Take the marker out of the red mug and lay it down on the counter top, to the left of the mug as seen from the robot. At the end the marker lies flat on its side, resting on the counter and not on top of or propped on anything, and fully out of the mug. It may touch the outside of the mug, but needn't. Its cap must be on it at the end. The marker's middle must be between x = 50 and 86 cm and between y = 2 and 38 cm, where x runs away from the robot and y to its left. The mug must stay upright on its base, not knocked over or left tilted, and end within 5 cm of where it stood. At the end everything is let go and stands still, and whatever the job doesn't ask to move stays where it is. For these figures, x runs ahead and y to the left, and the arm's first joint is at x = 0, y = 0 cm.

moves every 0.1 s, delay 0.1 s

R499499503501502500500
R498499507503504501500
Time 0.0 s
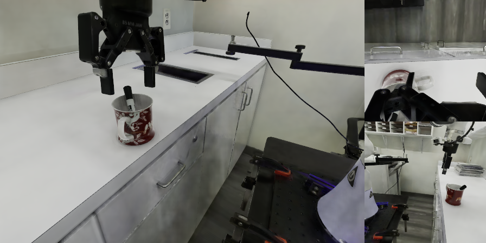C532 R479533323500598478446482418088e585423304

R492497522509512503500
R488495538515520505500
R485495553521527506500
R484496560524531507500
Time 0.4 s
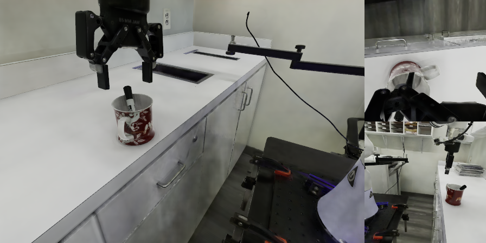C532 R475532332494599489434488425088e585423304

R486499558524532507500
R486502553523531507500
R489505541519525506500
R490507532515521505500
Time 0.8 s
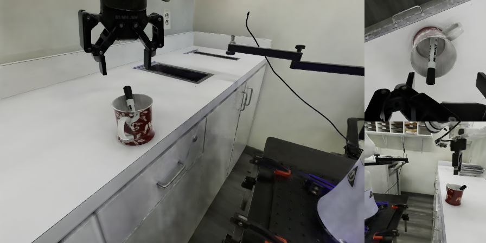C532 R471531349489598516415499447088e584423303

R493506521510514504500
R496504513506509503500
R498502508503505502500
R499500505502503502500
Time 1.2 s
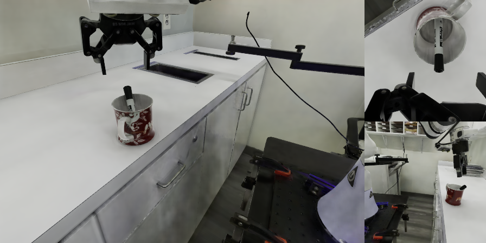C532 R469533353489596525410500456088e581423304

R499500504502502501500
R499500504
R499500503
R499500503
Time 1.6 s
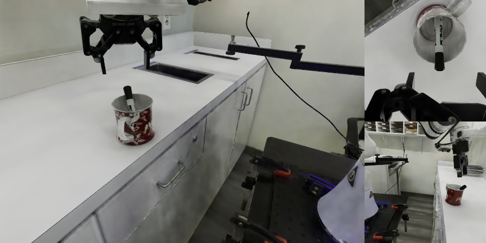C532 R469533354488596526409500458088e581424304

hold
hold
hold
hold
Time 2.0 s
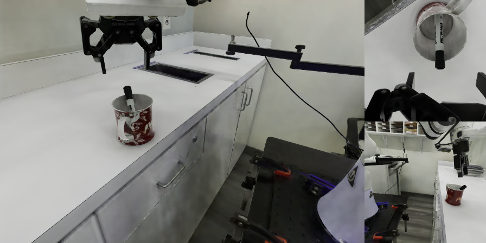C532 R469533354488596527409500458088e581424304

hold
R500503500
R499506501500499500500
R498516504
R497524506500498500500
R497529507500499500487
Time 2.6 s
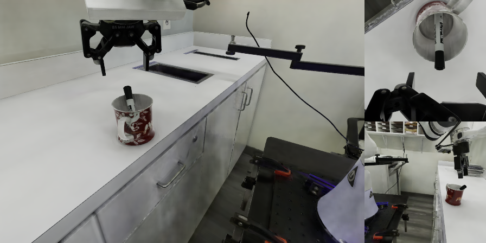C532 R468535355488596527410500457088e579424305

R497531508499499500487
R497526507499500500476
R497520506499500500486
R498512504500500500460
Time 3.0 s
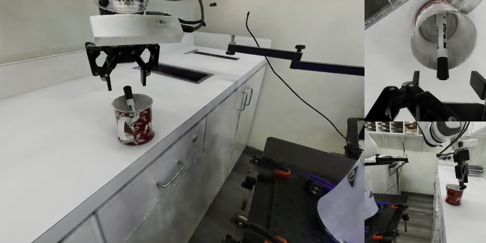C532 R467544357488596526410500456065e574425308

R499506503500500500468
R499502502500500500476
R500500502500500500485
R500499502500500500495
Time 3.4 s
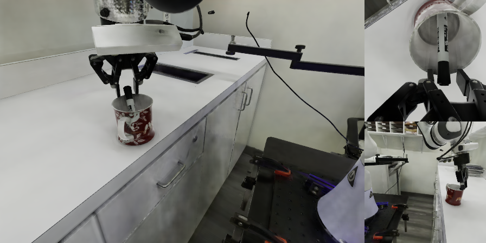C532 R467546357488596526410500456033e573425310

R500499502
R500499502
R500499502
R500499502
R500499502
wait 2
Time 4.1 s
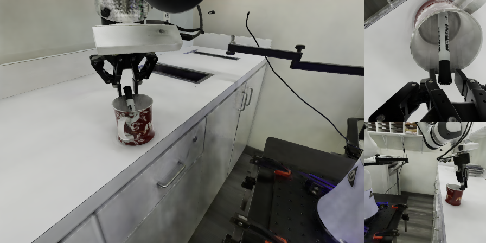C532 R467546358488596526410500457034e573425310

hold
hold
hold
R499499499500500500466
R499499499500500500466
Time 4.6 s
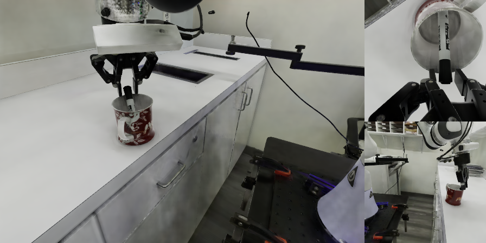C532 R467546358487596526410500457030e573425310

R500499499500500500470
R500499499500500500479
R500495501500500500481
R499490503500500500481
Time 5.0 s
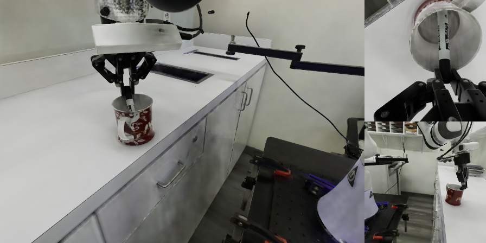C532 R467545358487596526410500457019e573425310

R497469508499500499481
R496449512
R495437513495501497490
R495433510491501495490
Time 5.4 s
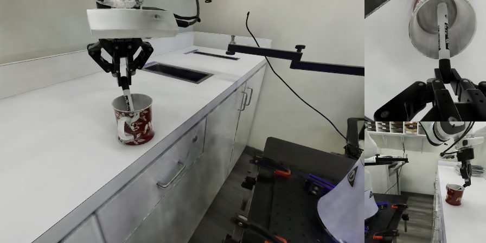C532 R464535362487596526410500457019e574425309

R497450504490501495490
R498468500491500495490
R499486497493499497490
R501497495495499497490
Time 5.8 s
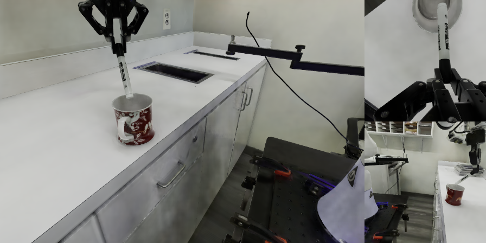C532 R463522365490597521409500458019e576424308

R501502494496499498490
R501503494496500498490
R501503494496500498490
R501502494496500498490
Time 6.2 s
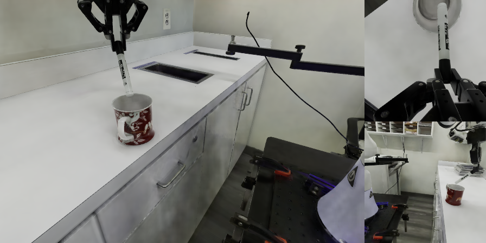C532 R463522364491598520409500458019e576424308

R500501496497500499490
R499500498
R500500499
hold
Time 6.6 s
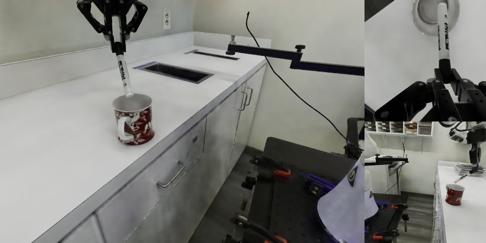C532 R463522363492598517409500458019e576424309

hold
hold
R497500495499500499490
R495500491498500499490
R482506473490501495490
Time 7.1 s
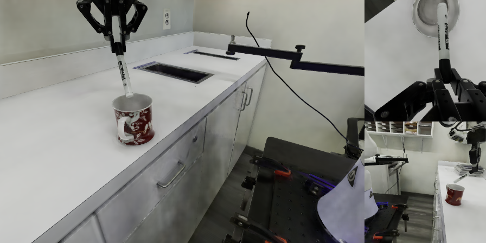C532 R463522363493598516409500458019e574425309

R471512457483501492490
R459524446475501488490
R450535443470501486490
R447548447467501485490
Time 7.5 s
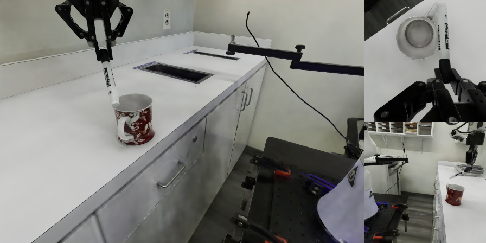C532 R456526347502600495409500459019e564429314

R445557451466501484490
R447566457468501485490
R448570461470501486490
R455569469477501490490
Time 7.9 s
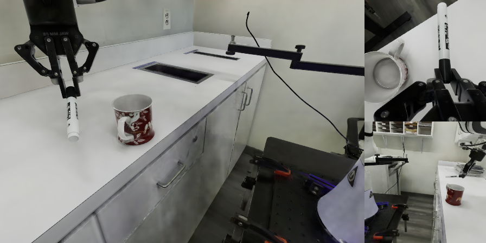C532 R444544331517591462409500459019e543442325

R461565475483501493490
R471553484490501496490
R479541490495501498490
R486525496
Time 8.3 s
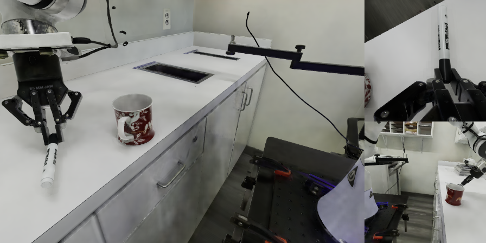C532 R436563324523583449409500458019e529458332

R490515500
R493508502
R495505503
R496505503
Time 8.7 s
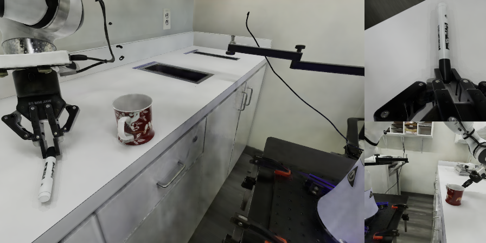C532 R435567324524582448409500458019e526463333

R496505502
R496505502
R496504503
R495503503
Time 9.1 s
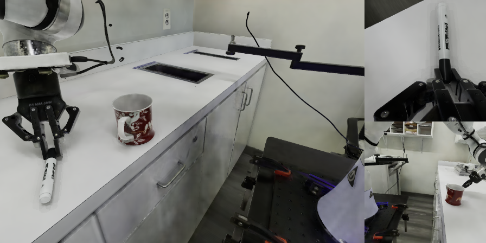C532 R435568323524582448409500458019e525463333

R495502503502502501490
R496502503502502501490
R497502502
R499502501
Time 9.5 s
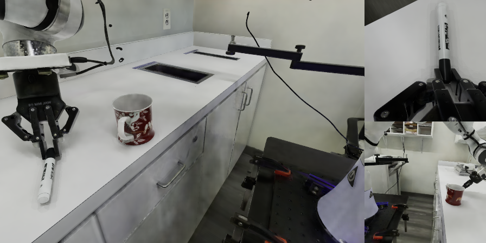C532 R433568324523583448409499459019e525464333

hold
hold
hold
hold
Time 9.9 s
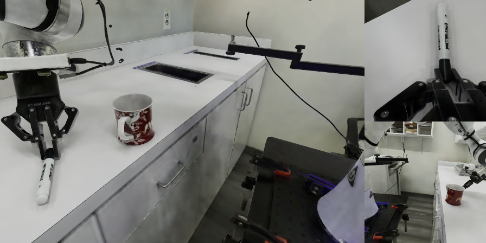C532 R433568324522583449409499460019e525464333

R502500501
R502500501
R502500501
R502500501
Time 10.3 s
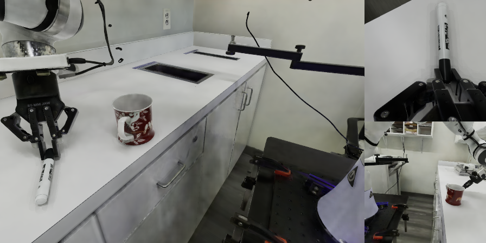C532 R433569324522583449408500460019e525464333

hold
hold
hold
R501499500500500500540
R501499500500500500540
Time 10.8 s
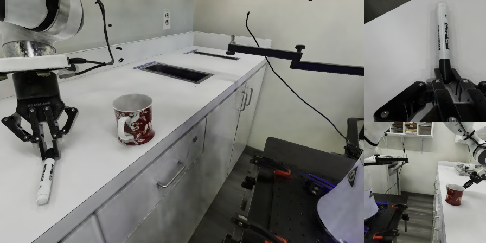C532 R433569324522583449409500460019e525464333

R501496501500500500540
R500494501500500500540
R499480505500500500540
R497466508500500499540
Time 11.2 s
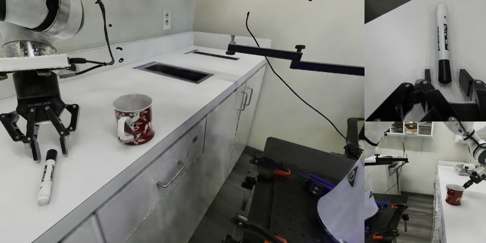C532 R433568324522583449408500460055e526463333

R496447512500500499533
R495434515500500499524
R496442513500499499515
R498456509499499499506
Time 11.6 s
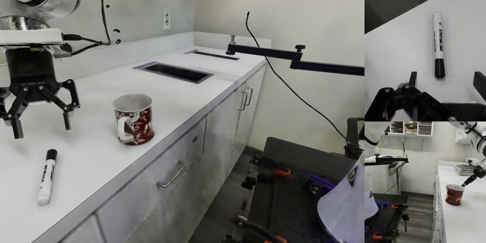C532 R431554328521584449408499461088e527461333

R500476504
R501489501
R501495499
R501496499
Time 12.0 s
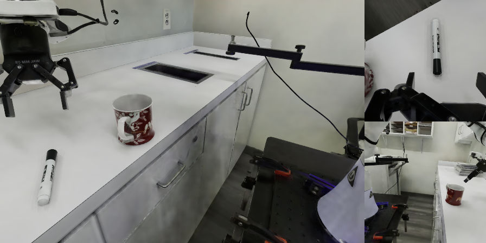C532 R431549330521584450408499460088e528459333

R501496499
R501496499
R499497499
R498498500
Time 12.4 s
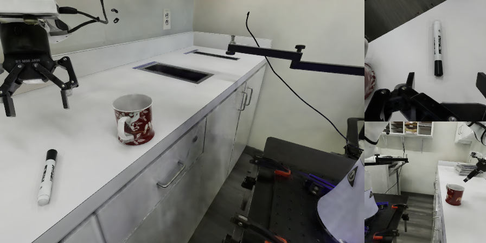C532 R432548329522583449409500460088e528459333

R497500500
R498501499
R498502499
R499501499
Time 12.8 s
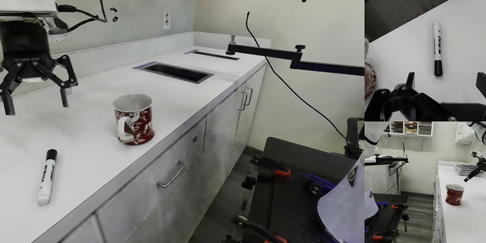C532 R431548330523583449409500460088e528460333

hold
hold
hold
hold
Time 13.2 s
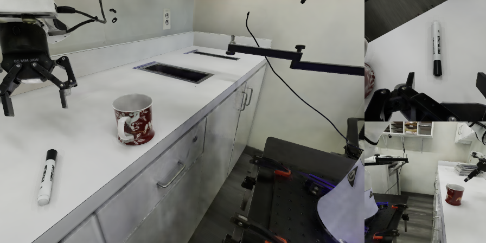C532 R431548329523583449409500459088e527461333

hold
hold
hold
hold
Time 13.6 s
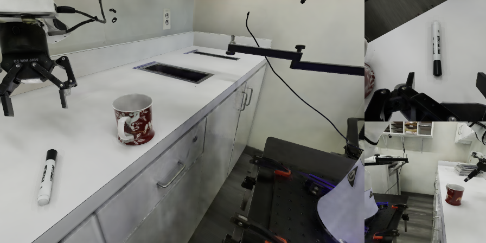C532 R431548329523583449409500460088e527461333

hold
hold
hold
hold
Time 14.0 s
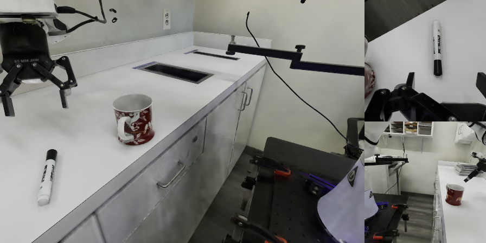C532 R431548329523583449409500460088e527461333

hold
hold
hold
hold
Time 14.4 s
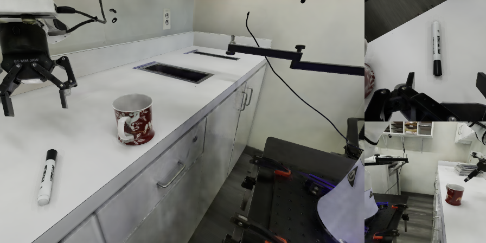C532 R431548329523583449408500460088e527461333

done
